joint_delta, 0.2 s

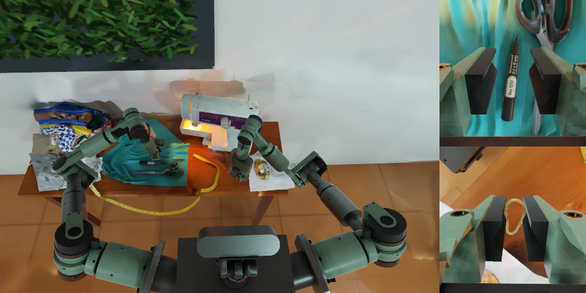R joints 156 -96 -114 -79 40 130 -76, 378 -72 101, -1 0 -100, 69 72 -1, 13. L joints 27 60 -40 -94 -72 99 19, 503 298 119, 4 -11 -99, -100 -8 -3, 26. Camera -100 42 1231, 49 -3 -87, -4 -100 1

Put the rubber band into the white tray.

R507548535451530552459487 L542496436428519429358511
